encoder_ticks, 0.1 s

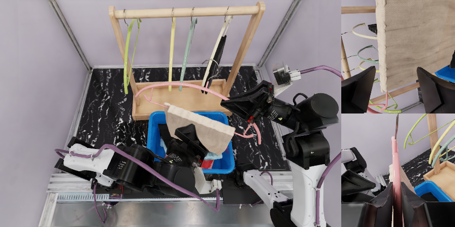R joints 9 48 87 -29 -54 29, 126 -134 520, 44 89 11, 86 -38 -33, 11. L joints -108 91 121 -71 -53 45, 51 -33 438, 63 -67 -39, -38 17 -91, 70. Camera -165 22 957, 50 0 -87, -1 -100 -1
2152,2591,3041,1714,1435,2373,11,825,3084,3423,1239,1446,2562,70

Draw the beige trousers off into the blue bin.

2147,2589,2985,1719,1429,2427,0,830,3096,3423,1247,1449,2563,69
